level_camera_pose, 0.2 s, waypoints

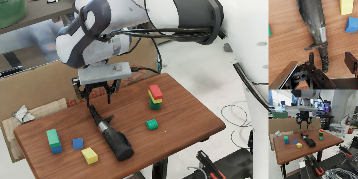R -108 725 852, -1 100 -1, -96 -1 -30, 55. Camera 839, 0 62 78, 100 0 0
R473681463499600499404499470055

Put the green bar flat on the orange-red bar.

R459683455500600499404500471055
